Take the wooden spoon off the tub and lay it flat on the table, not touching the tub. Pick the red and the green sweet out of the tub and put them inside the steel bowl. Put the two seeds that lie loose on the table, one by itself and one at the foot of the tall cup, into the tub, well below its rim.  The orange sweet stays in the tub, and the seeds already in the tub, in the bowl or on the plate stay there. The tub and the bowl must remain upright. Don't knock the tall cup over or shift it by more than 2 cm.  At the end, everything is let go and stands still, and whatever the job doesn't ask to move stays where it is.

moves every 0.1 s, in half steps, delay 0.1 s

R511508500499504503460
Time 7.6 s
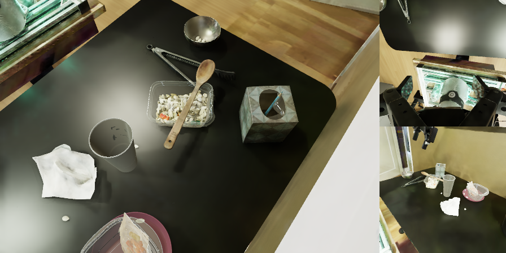C564 R416582360495591541434528430089e346491422

R521514499497508503460
R551534499492520507460
R576550499489530510460
R611576502486544515468
R635592504483554519477
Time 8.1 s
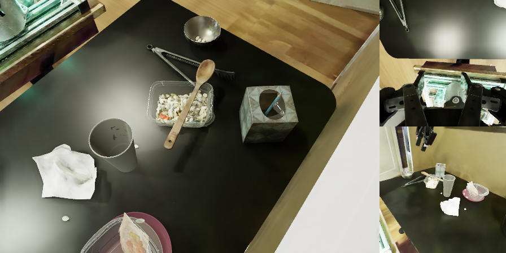C564 R423586360495593537427522435055e349490420

R651606502481562519487
R661614501479566520500
R664614498481570517500
R669610494480572515500
R670608489479574512500
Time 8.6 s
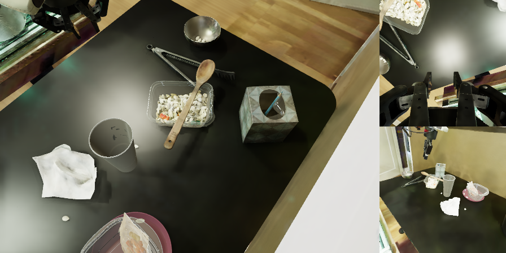C564 R450606361497597524406505465037e365492411

R671610485479572512500
R668612484476572510500
R669614481476572510500
R659616482477568508500
R650616481480562505500
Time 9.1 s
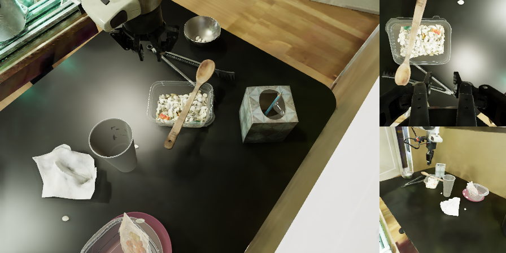C564 R480626361499599511401498510037e388500401

R624616480482552504500
R600614476484542503500
R568602476488528502500
R543588477492518501500
R524562479494510500500
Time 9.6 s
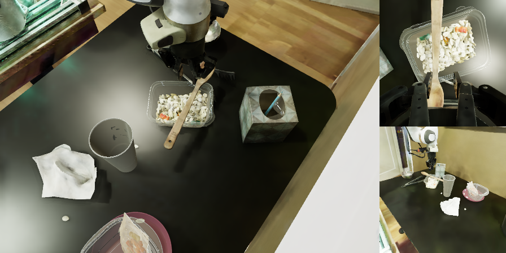C564 R499648361500600503407499537037e407515397

R514540480496506499500
R509518484
R509504488
R507498491
R506498492
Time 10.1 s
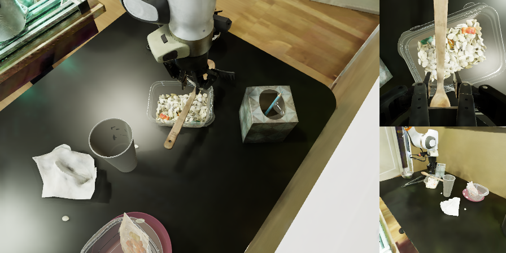C564 R500655359500600502408499539037e411520396

R504500492
R504500492
R502502493
R502502495
hold
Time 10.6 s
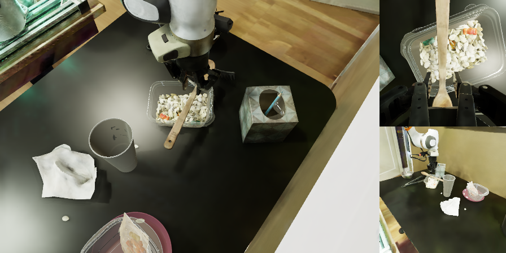C564 R501654359500600501409500540037e411520396

hold
hold
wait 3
R498504501
R498510501
R500524500
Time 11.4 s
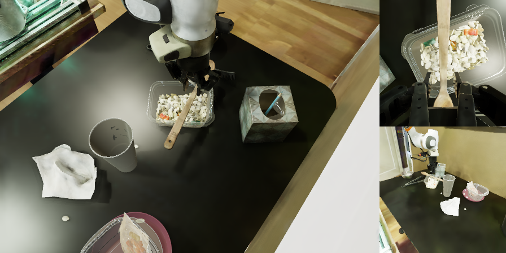C564 R501655358500600500409500541037e412520396

R500534500
R504542499
R506546498
R506538498
R506530498
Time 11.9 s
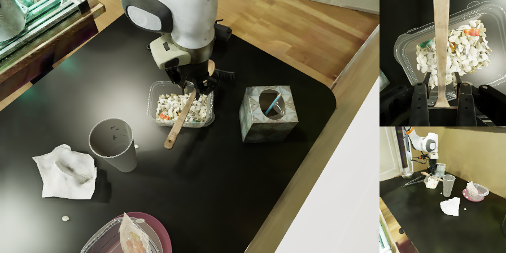C564 R500661359499600501409499541037e414523395

R506518498
R506510498
R506504498
R506502498
R504500499
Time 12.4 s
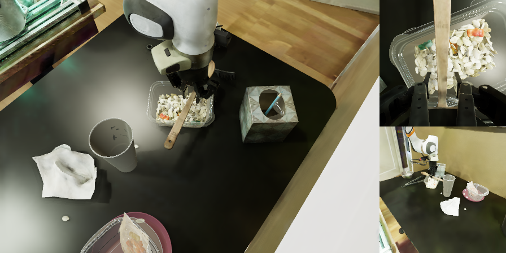C564 R501664358499600501409499541037e415525394

hold
R503500501500500500463
R503500501500500500463
R503502501500500500466
R500502500500500500475
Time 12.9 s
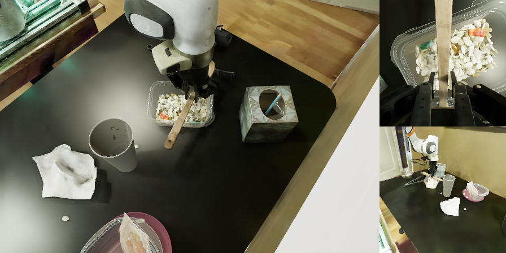C564 R501664358499600500409499540021e416525394

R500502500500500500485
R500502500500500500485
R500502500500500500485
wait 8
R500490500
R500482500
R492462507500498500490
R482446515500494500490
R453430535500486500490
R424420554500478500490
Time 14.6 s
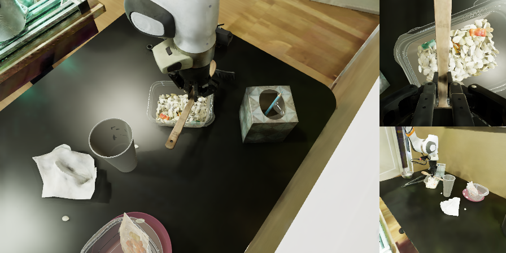C564 R502663358500600500408500540016e415524395

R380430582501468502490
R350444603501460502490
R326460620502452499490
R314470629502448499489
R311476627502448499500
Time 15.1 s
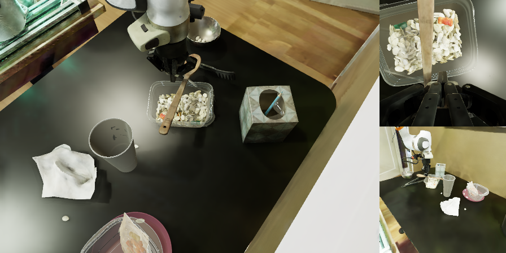C564 R485657372499600500403499523002e405512401

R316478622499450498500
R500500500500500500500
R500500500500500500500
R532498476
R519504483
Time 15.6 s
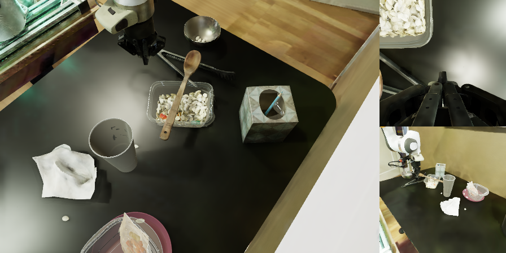C564 R468658385499600500400499507001e397504405

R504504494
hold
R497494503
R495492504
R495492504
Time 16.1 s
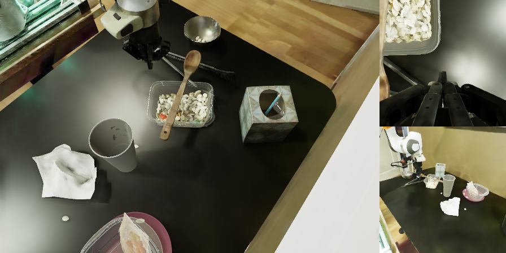C564 R471659383499600500400499508001e399506404

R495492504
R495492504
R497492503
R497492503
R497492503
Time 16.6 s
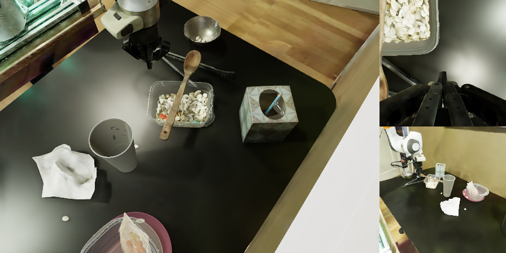C564 R470659383498600500400498508001e399506404

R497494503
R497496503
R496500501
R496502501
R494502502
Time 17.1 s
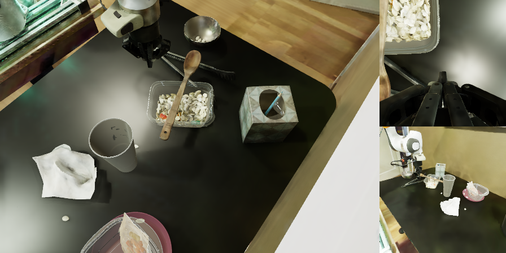C564 R471658383498600501400498509001e398505404

R496502501
hold
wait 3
R518498490499504498500e506504498
R555492464499512498500e522518490
R601484431499524498500e542534481
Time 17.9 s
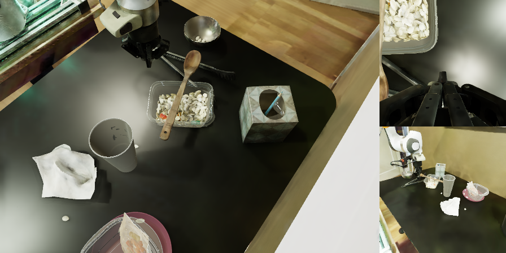C564 R470658383498600501400498509001e398506404

R636480404497534499500e560552473
R643486393498536501500e572566469
R620504412499530503500e572566470
R578522443499518504500e560556477
R544532470500510506500
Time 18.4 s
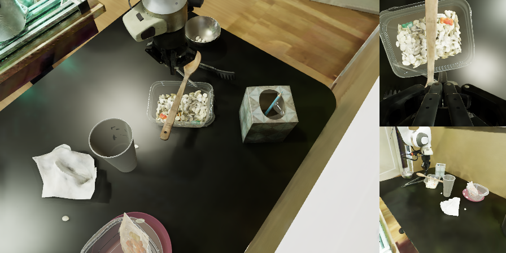C564 R490650369502600501404502526001e402509401

R523532486500506506500
R514526491499504504500
R512520492
R510518492
R510516492
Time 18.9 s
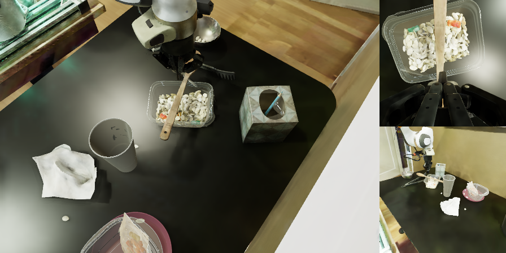C564 R493652367501600501404500529001e406513400

R506514494
R504510494
R501504497
hold
R498496501
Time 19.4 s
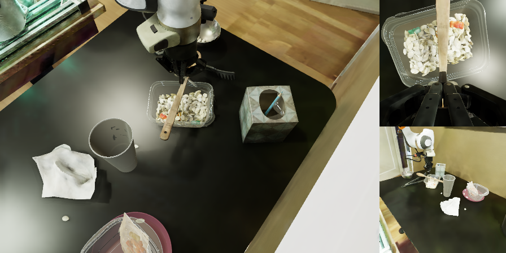C564 R494654366500600501405499530001e408515399

R498496501
R496496501
R496496499
R496496499
R496496501
R496496501
R496496501
R496500501500500500536
R496502501500500500536
R496512501500500500534
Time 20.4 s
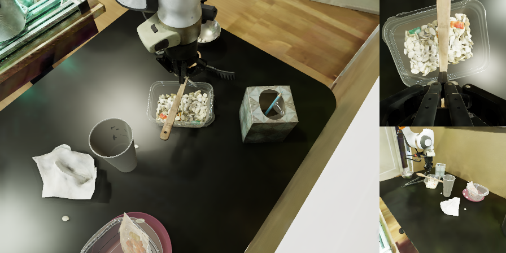C564 R494654366500600500405499530008e408515399

R496520501500500500525
R496534501500500500516
R498548501500500500507
R502556499
R506560498
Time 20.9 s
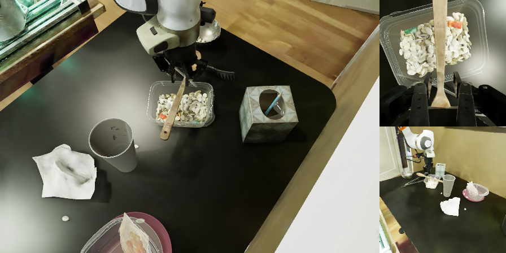C564 R493657367498600501405498530037e409516399

R509556497
R513548495
R515536495
R517526494
R517522494
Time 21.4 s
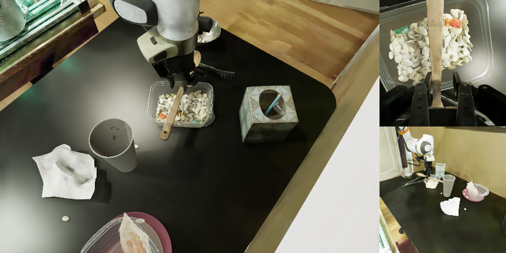C564 R492663367497600501405497530036e412519398

R517518494
R517516494
R517516494
R517514494498500494464
R513514495499500496464
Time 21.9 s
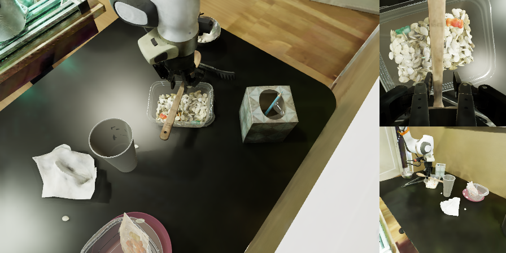C564 R492664367498600501405498530035e412520398

R509510497499500498467
R506506498500500500476
R502502499500500500484
R501502502500500500485
R499502503500500500485
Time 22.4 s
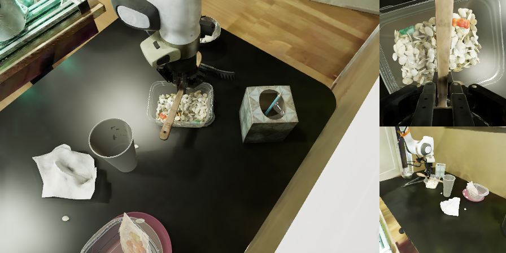C564 R494666366499600500405499530016e413520398

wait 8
R498490501
R498480501
R488462508500498500490
R477444514500496500490
R448430533500488500490
R418418550500482500490
R375428573500474500490
R345440590500466500490
R321458601500462500490
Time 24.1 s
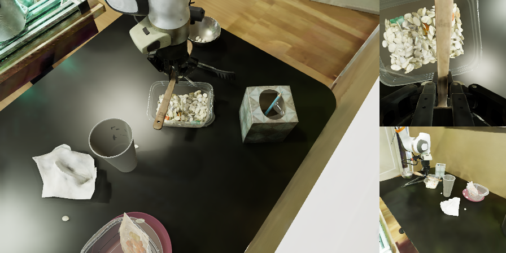C564 R486660373499600500403499523016e407513401

R312468606500460500490
R327480594499462498490
R346488581499466498490
R384502555499472496490
R415514536499478496490
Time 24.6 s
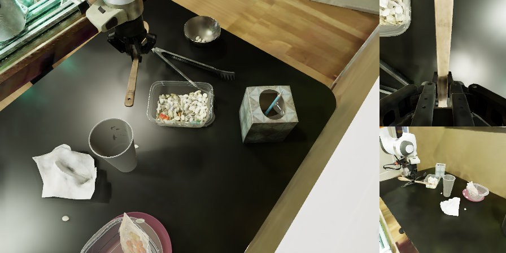C564 R458661392498600501400498504016e395503407

R448528516499484498490
R473540503499490498490
R489552493499492498490
R496562489497494499490
R499562485
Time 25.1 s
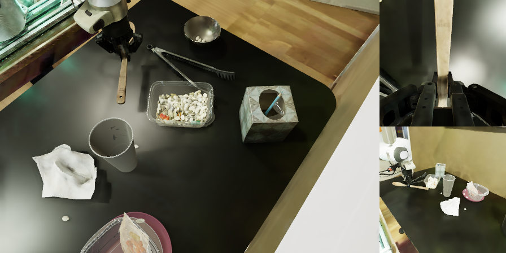C564 R449669397500600501400500498016e398505407

R504560486
R507548485
R509538484
R509526484
R509516484
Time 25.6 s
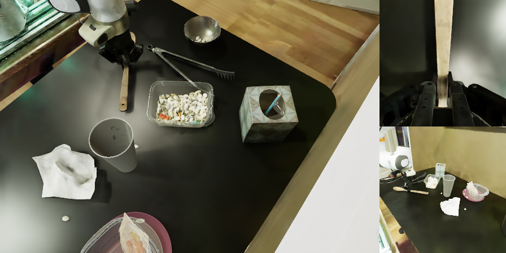C564 R448679397499600501400499497016e407512405

R507508485498498501525
R507504485498498501525
R507502483498498501525
R505504483498498501516
R504506486498498501508
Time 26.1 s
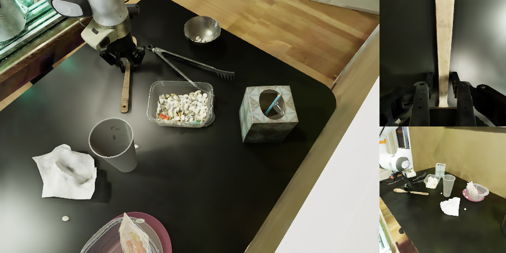C564 R449682397499600501400499497037e409514405

R504504486
R503506484
R503506484
R503506484
R504506486
R504506486
R504506486
R504506486
R504506486
R504506486
R500500500500500500500
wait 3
R500498500
R500496500
R500482500
R500470500
R500440500
R500410500
R499376496500498500500
R495350493501496502500
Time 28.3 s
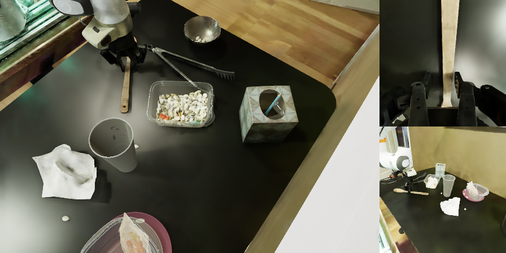C564 R451678397500600501400500496041e407512405

R501350472499484503483
R507358453497474503483
R525390421495456504486
R545420399496442506495
R567452377494430508500
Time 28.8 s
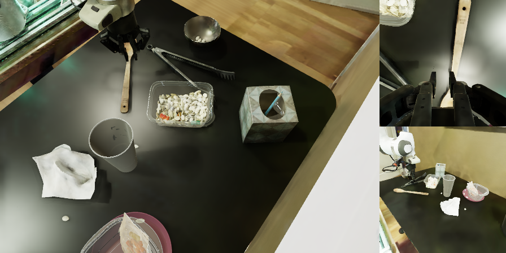C564 R457658389500600499401500483024e392501406

R585472362495424510500
R593492361496418512500
R597506364496416514500
R587522385496416514500
R576532403497418516500
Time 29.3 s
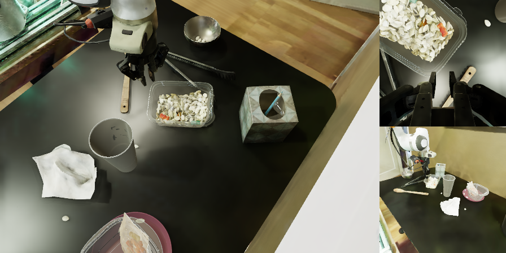C564 R472653363498600492421494440024e396506398

R553538435498428513500
R538538457500436513500
R522526478501452510500
R511514490501464508500
R505498496500478506500
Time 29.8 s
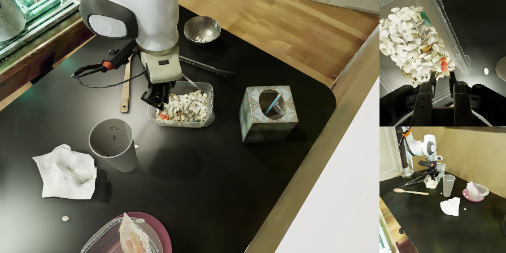C564 R480663351496599489450488414024e405516389

R502488499501486504500
R500482500501490504500
R500480500501492504500
R498480501501494504500
R498480501501494504500
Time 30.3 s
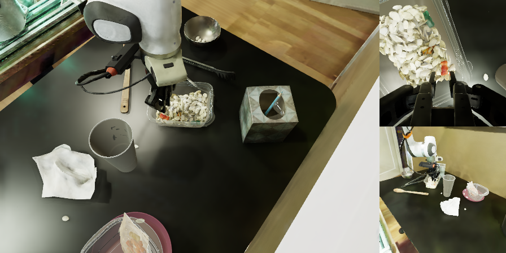C564 R481664351495599488456487411024e406518389

R498482501
R496484499
R494486500
R494490502
R495492504
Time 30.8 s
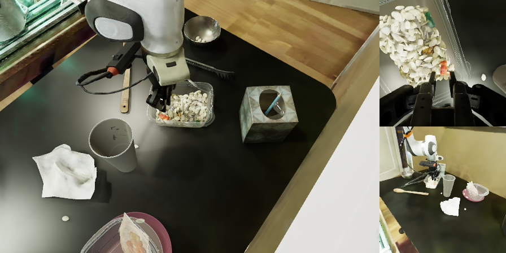C564 R481662350494599489458487410024e405517388

R495496504
R495500504
R495502504
R495502504
hold
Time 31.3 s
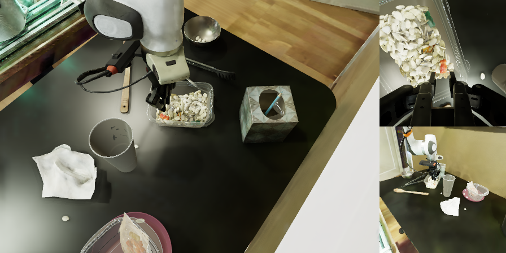C564 R481662351494599489458487410024e405517388

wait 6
R502506499
R502512499
R501526497
R501538496501502497500
R501552491
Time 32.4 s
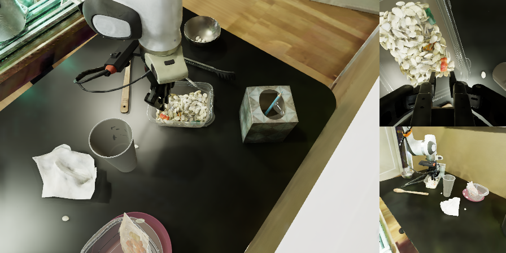C564 R480662351494599489459487410024e405517388

R502564489
R504564488
R506560487
R510550486
R514540485
